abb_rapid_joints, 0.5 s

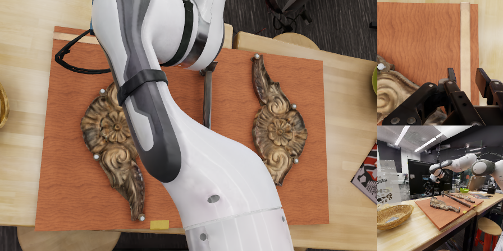R joints 14 33 -8 -73 30 110 92, 730 198 109, 5 40 -92, 100 -9 1, 33. Camera 449 193 732, 12 -24 -96, -5 -97 24
MoveAbsJ [14.1,32.8,-8.4,-72.7,29.7,110.0,91.9], vmax, fine, tool0;
g_MoveTo 33.2;

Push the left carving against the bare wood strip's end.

MoveAbsJ [12.6,21.0,-11.3,-89.0,25.5,110.9,86.4], vmax, fine, tool0;
g_MoveTo 33.3;
